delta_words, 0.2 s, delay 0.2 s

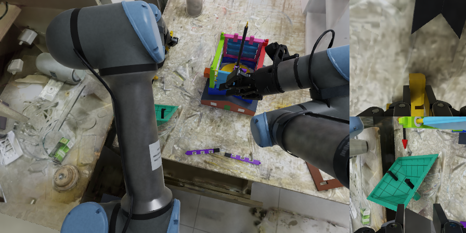R 77 620 352, -74 64 22, 61 77 -19, 30. L -147 859 748, 5 94 34, -98 -2 21, 16. Camera 885, -12 91 40, 99 13 0

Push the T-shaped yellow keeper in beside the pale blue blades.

R right 0 close 1 L right 11 up 48 near 24 tipaway 2 cw 5 tipright 3 close 15
